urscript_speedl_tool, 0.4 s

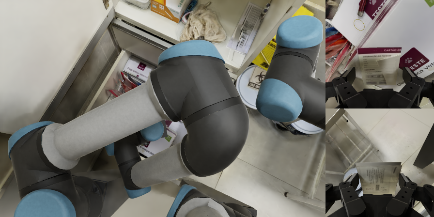R 367 631 144, 39 86 -33, -90 29 -32, 71. L -95 1004 155, -23 96 16, 16 20 -97, 85. Camera 758, 0 97 23, 100 0 0

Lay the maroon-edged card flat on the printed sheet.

speedl(in_tool([0.000, 0.000, 0.000, 0.00, 0.00, 0.00]), a=5) # right
rq_move(75) # right
speedl(in_tool([0.003, 0.001, 0.007, -0.01, 0.00, 0.00]), a=5) # left
rq_move(1) # left
